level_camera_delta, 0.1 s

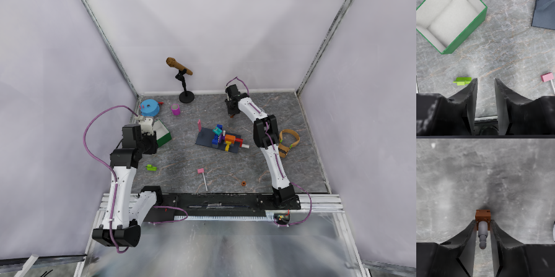R 109 942 721, -10 87 49, 98 -1 20, 19. L -288 736 393, 8 70 71, 99 1 -11, 22. Camera 971, -4 87 50, 100 5 0

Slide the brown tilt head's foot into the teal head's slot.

R499497498499500500481 L500500500500500500501
